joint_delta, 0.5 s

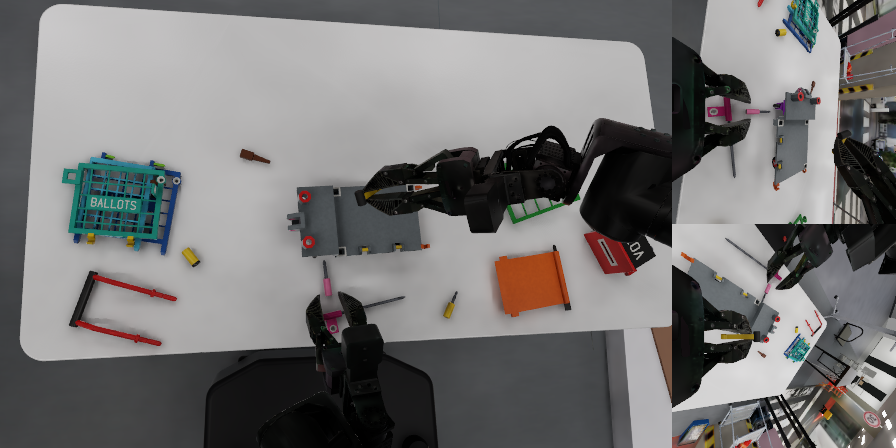R joints -88 -39 117 -86 -33 -16 27, 459 13 148, 2 76 -65, 84 34 42, 10. L joints 11 26 -50 -123 45 22 71, 301 58 24, 70 8 -71, 11 -99 1, 33. Camera 300 194 843, 15 -18 -97, -3 -98 18

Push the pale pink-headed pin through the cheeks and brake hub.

R500500500500500500500490 L490493507525502496484501
